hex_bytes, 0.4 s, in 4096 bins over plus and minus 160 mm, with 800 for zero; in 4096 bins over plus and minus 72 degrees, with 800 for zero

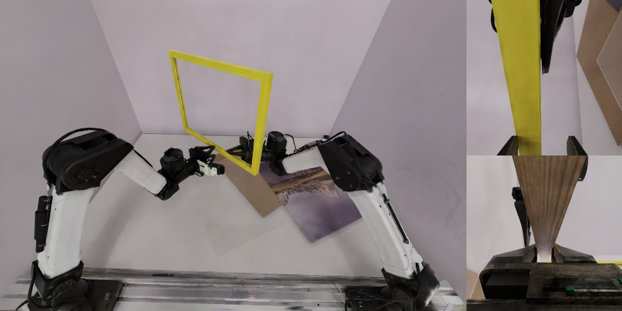R -8 445 524, -100 0 2, 0 -100 1, 15. L -78 454 543, 64 3 77, -1 100 -2, 41. Camera 590, 1 66 76, 100 -1 0

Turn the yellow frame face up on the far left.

8077F27FC7FF7E3805FFF7F77F3802809802800FFF
